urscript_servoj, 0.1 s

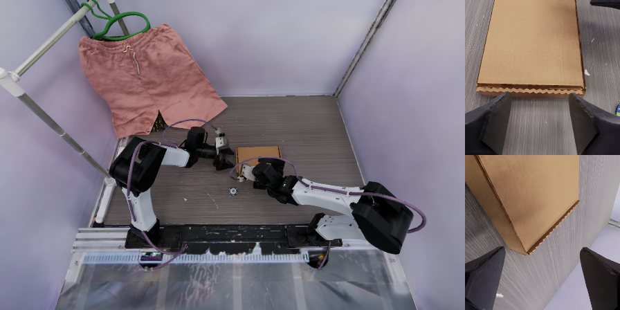R joints 50 75 29 -6 35 -44, 261 -173 76, 76 3 -65, 64 -16 75, 77. L joints -26 112 50 29 57 26, 317 -2 61, 4 -95 -30, -100 -5 5, 62. Camera -116 -7 855, 49 1 -87, -1 -100 -1
servoj([0.8730, 1.3093, 0.5069, -0.1104, 0.6059, -0.7634]) # right
rq_move(36) # right
servoj([-0.4581, 1.9540, 0.8735, 0.4990, 0.9969, 0.4570]) # left
rq_move(80) # left

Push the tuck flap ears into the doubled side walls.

servoj([0.8120, 1.2949, 0.5160, 0.0127, 0.5325, -0.6137]) # right
rq_move(35) # right
servoj([-0.4730, 1.9256, 0.8292, 0.4667, 0.9127, 0.5182]) # left
rq_move(7) # left
